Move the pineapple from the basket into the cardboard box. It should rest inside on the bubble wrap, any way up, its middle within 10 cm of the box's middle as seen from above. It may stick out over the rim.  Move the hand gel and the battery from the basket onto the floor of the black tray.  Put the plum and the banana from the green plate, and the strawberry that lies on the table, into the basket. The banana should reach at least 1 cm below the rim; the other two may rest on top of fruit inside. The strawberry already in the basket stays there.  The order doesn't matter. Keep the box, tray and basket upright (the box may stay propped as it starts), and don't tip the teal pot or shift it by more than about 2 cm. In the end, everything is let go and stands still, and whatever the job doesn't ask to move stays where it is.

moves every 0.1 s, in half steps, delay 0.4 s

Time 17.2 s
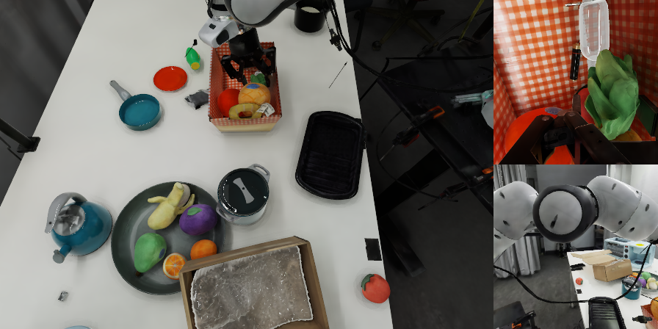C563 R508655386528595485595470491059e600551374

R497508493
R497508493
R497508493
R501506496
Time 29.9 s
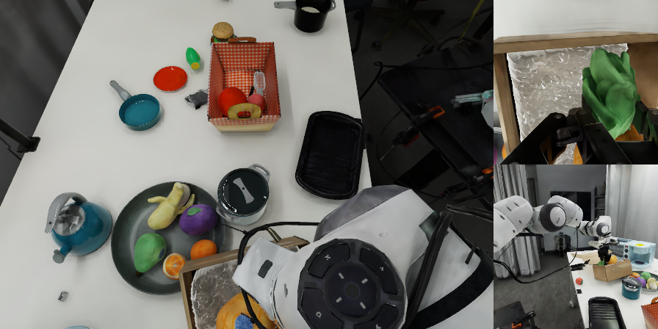C563 R518643252499600500520500402042e616554318

R489506498
R492502502
R497500505
R499498504
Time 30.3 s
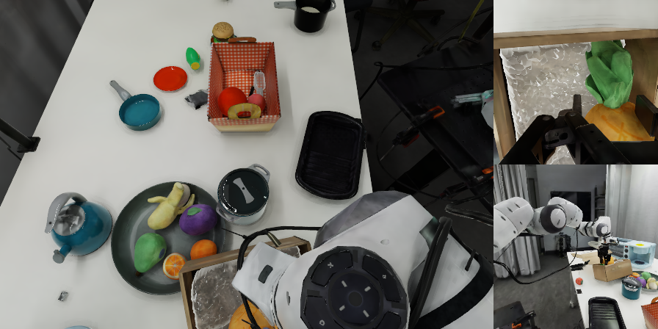C563 R517644250498600499520500402058e616555318

R503498507
R504498505
R504498505
R504498505
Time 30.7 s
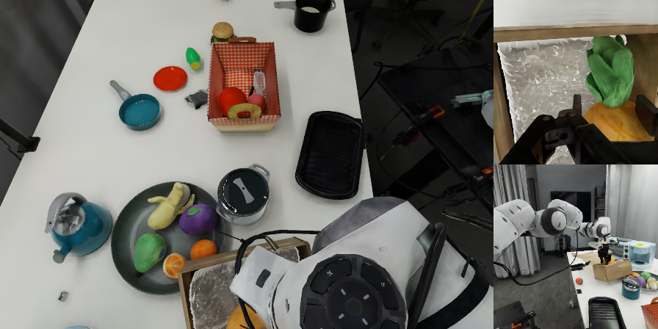C563 R516645249496600499520500402058e615557317

R505498503
R505498503
R505498503
R505498503
R503498502
R503498502
R502498501
R503498499
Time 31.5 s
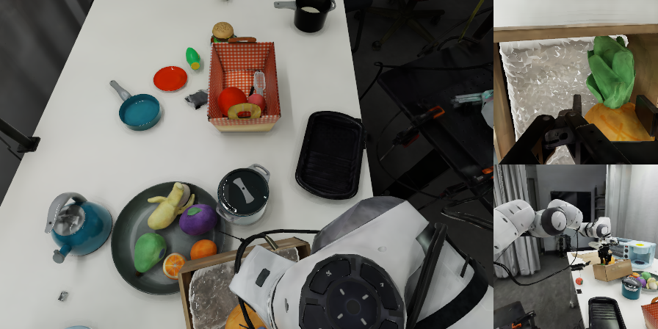C563 R516645250496600500520501402058e615558317

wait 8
R502470501498496499500
R502440501498490499500
R521406504498476499507
R539386509499462497507
R568412516501460498505
R595448523502462497500
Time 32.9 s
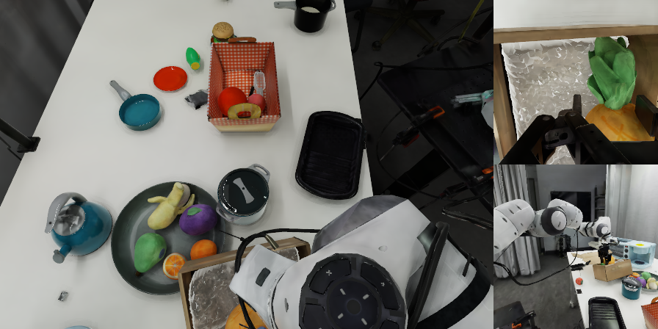C563 R516644250497600500520501402058e616556317

R610484529502466497500
R592504524501472498500
R591512526499472502500
R592514527498472503500
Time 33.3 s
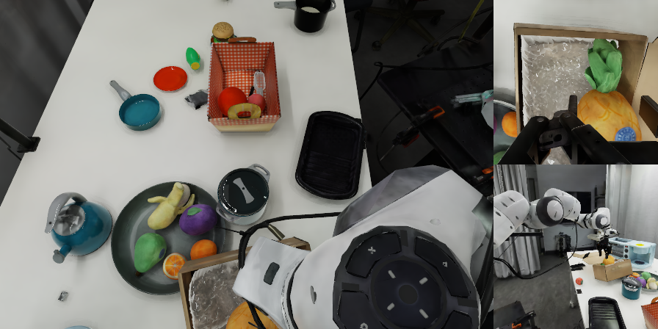C563 R520629250497600499532500405065e619546319

R598514528498470503500
R583508523498474503500
R583512523498474503500
R582518520495470504500
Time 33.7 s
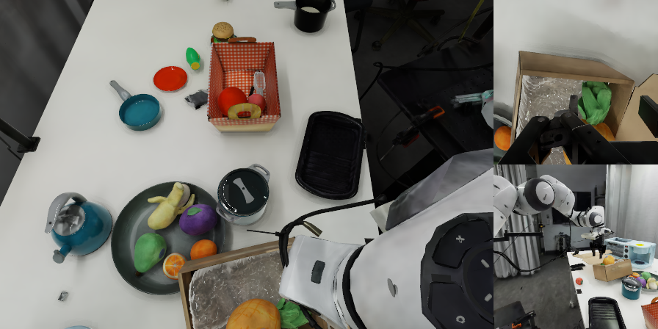C563 R533628253500600501543501410064e626533322

R587528521495468504500
R570524517497472505500
R566532516497472505507
R559536512497472505507
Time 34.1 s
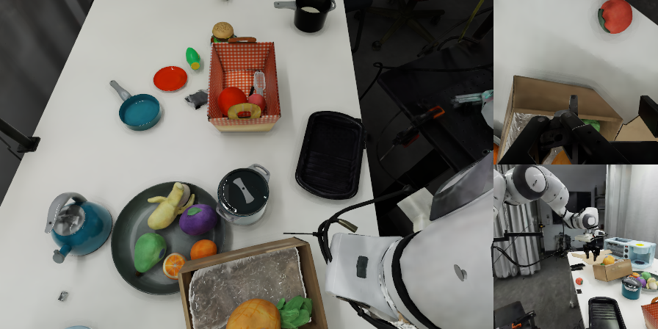C563 R546630256501600501552500414064e633523326

R553538511496472507506
R547536509496474507500
R534528506496478507500
R525522502494480506500
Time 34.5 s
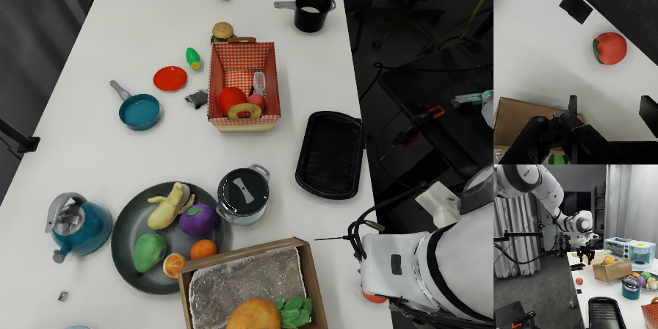C563 R556634259502600502560500420066e637518328

R516516498494482506500
R509514497494484506500
R506512494494486506500
R504512493496488507500
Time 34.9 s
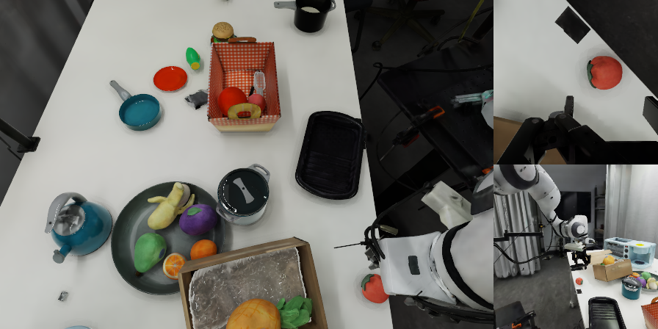C563 R565641262503600502568500426072e639516330

R503512492496488507500
R504512491496488507500
R500510488494488506500
R498504489494488506500
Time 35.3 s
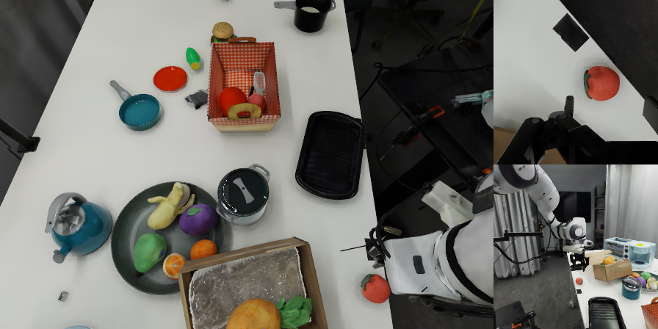C563 R568644263503600502571499429072e640516330

R493500488494490506500
R490498489494492506500
R489498488494492506500
R489498488494492506500
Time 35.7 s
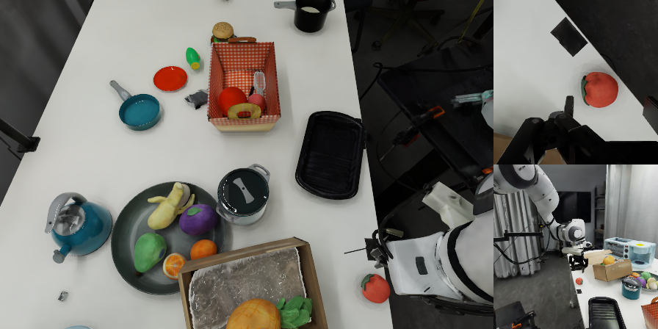C563 R570646263503600502572499431072e640516330

R492498490497494505500
R496498495
hold
hold
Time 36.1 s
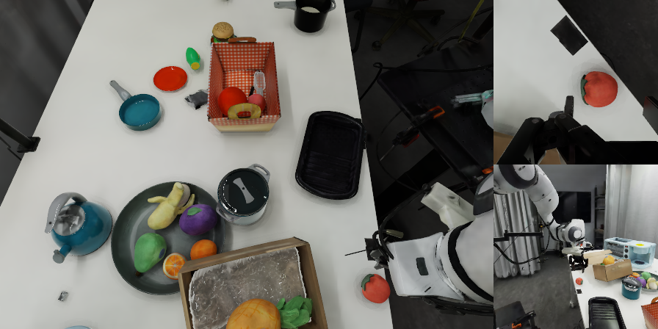C563 R570647263502600501574499432072e640516330

hold
hold
R498526499
R498552496
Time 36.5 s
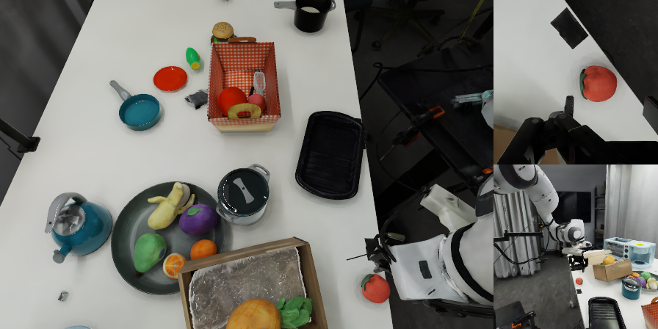C563 R569646262500600500575500434072e640516330

R497576493
R494588491
R491576492
R489568491
R488556490
R487550487
